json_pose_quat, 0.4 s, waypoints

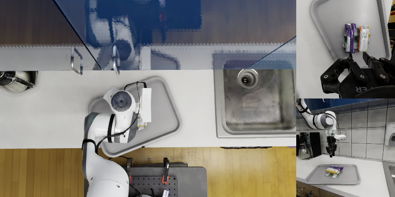R 463 71 157, 0 1 -100, -100 -1 0, 37. Camera 360 -14 1414, 12 -1 -99, 0 -100 1
{"arm": {"position": [0.463, 0.071, 0.157], "rotation": [0.001, -0.711, 0.703, 0.004], "gripper": 0.037}}

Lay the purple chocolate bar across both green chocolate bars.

{"arm": {"rotation": [0.000, -0.710, 0.704, -0.001]}}
